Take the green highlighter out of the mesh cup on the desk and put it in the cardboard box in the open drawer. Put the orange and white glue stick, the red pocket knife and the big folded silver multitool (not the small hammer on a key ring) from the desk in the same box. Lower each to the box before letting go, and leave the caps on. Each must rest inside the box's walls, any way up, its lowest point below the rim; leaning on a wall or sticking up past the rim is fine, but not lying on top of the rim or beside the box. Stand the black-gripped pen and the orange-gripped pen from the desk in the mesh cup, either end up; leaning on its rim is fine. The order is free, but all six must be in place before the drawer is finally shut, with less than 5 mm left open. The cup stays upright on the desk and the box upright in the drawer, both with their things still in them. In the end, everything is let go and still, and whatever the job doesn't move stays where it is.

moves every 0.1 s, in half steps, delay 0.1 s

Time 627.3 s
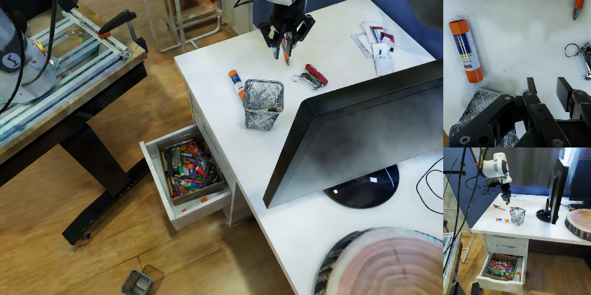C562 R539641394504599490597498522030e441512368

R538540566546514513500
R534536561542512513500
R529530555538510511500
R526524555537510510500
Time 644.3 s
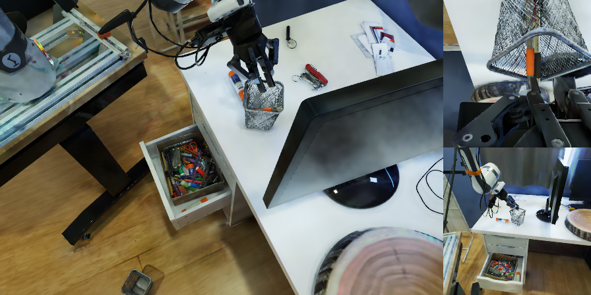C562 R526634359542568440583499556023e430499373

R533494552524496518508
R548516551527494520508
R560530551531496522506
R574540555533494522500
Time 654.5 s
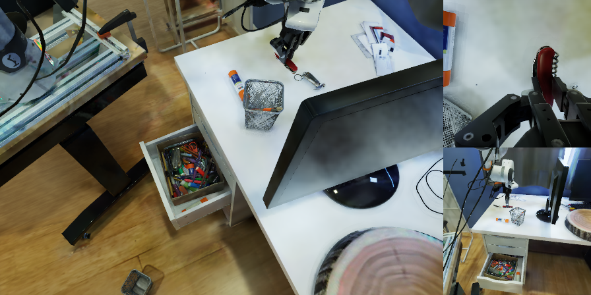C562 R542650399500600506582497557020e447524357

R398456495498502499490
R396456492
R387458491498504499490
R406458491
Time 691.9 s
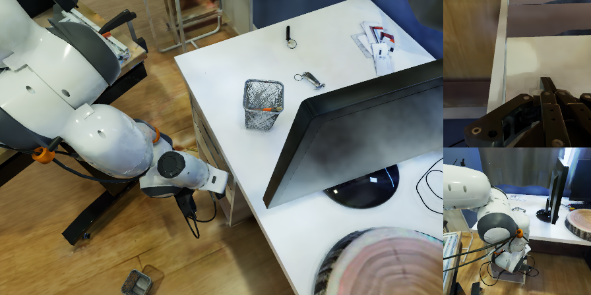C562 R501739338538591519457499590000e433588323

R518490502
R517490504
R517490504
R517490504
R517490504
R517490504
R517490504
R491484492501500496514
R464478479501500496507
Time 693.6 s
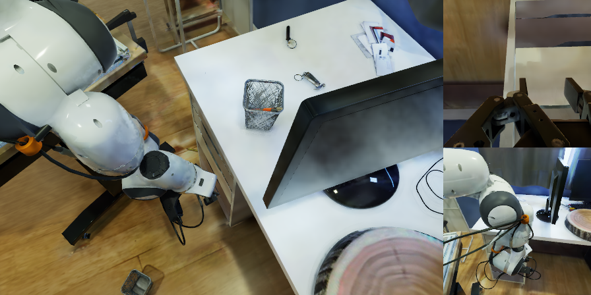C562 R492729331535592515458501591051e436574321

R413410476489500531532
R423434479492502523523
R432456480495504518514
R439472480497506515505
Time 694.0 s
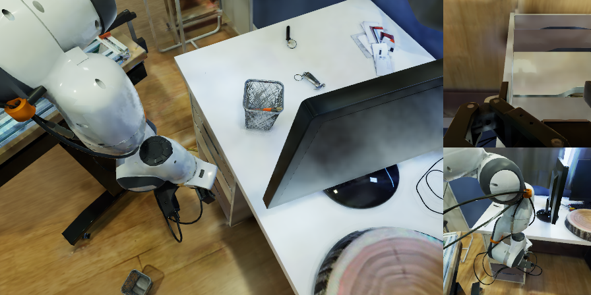C562 R488719330527595512455501589085e440560324

R445478478497506512500
R449480476497506512500
R457480482496506509500
R469482492497504508500
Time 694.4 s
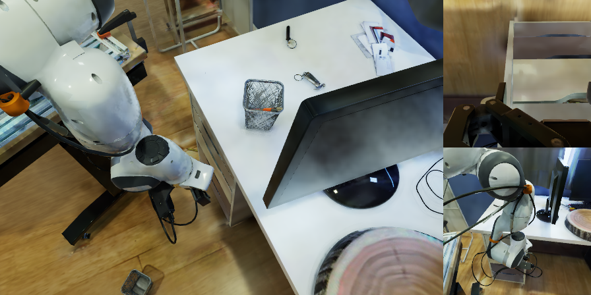C562 R483718328524596511456501590088e441558324

R481488504e501480503
R492494509e500490500
R498500511
R502504508
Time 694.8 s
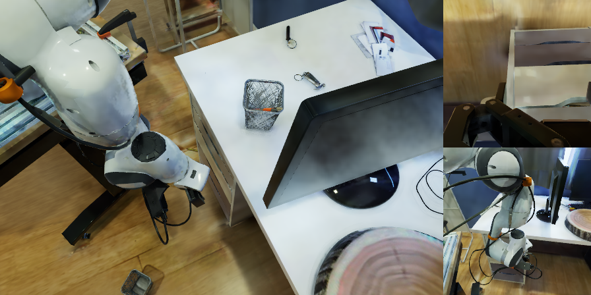C562 R480715327521597509459500591088e441554325

R503506502
R504506498
R504506498
R504506498
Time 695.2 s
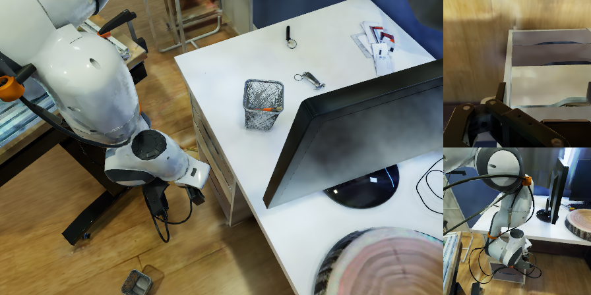C562 R480715328521597509457500590088e441553325

R504506498
R502506497
R502506497
R501506498
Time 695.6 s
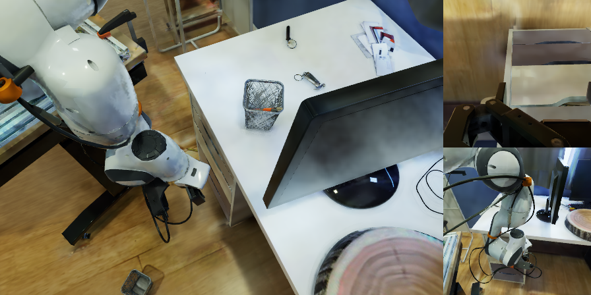C562 R480715328521597510457500590088e441553325

R503506499
R504506501
R504504501
R504502501
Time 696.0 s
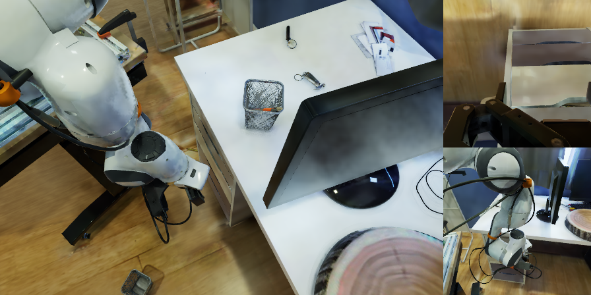C562 R480715328521597510458500591088e440554324

hold
hold
hold
hold
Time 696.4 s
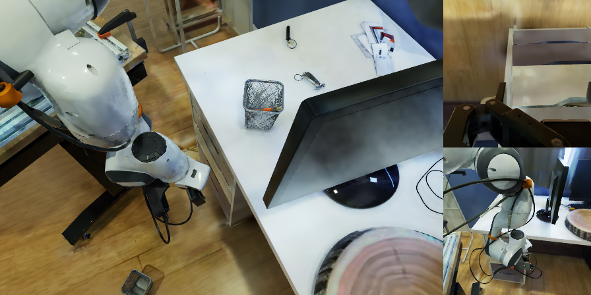C562 R480716327522597510458500591088e440554324

hold
hold
hold
hold
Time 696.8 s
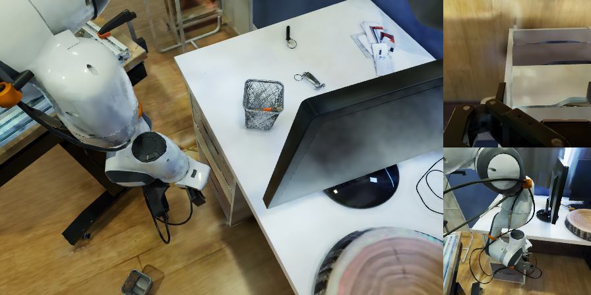C562 R480716327522597510458500591088e440554324

hold
hold
hold
hold
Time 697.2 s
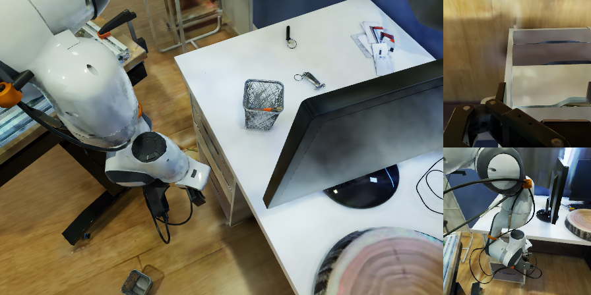C562 R480716327522597510458500591088e440554324

hold
hold
hold
hold
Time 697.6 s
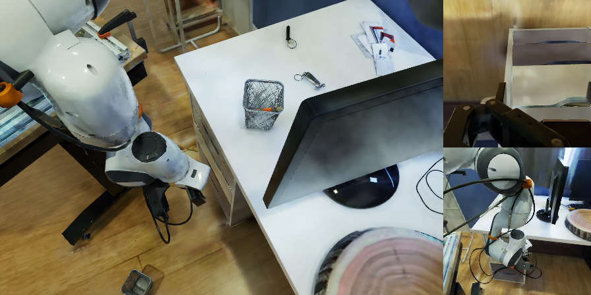C562 R480716327522597510457500591088e440554324

done
